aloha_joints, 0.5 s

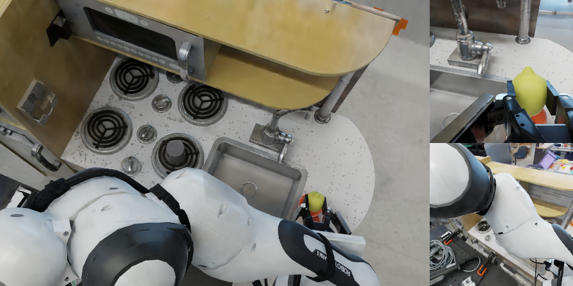R joints -12 74 -42 -98 130 94 39, 574 -376 103, 87 30 -41, 31 -95 -3, 36. Camera 286 -261 1081, 31 14 -94, 42 -91 0
[-0.206, 1.283, -0.726, -1.713, 2.263, 1.645, 0.685, 0.41]

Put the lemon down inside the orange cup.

[-0.208, 1.292, -0.727, -1.694, 2.262, 1.648, 0.689, 0.00]
